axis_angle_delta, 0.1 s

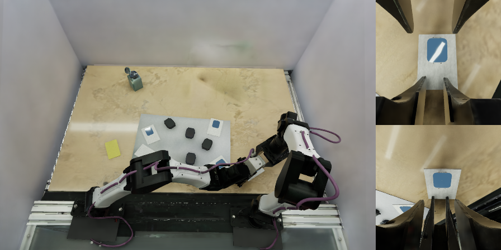R 224 -334 64, 2 4 -100, -82 -57 -4, 47. L 183 -276 21, 49 -71 -51, -83 -56 -1, 24. Camera -156 -34 966, 50 1 -86, 6 -100 2

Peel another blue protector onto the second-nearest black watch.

right position: -0.1 0.1 -2.9; rotation: -1.00 -0.08 0.05 1.9; gripper: 4.7
left position: 0.0 -0.7 0.3; rotation: -0.91 -0.39 0.15 3.3; gripper: 2.4
